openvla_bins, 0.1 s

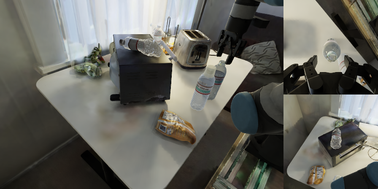R 342 -154 646, -6 78 62, 11 62 -78, 65. Camera 476, 6 -78 -62

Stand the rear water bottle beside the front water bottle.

129 121 123 128 128 127 211
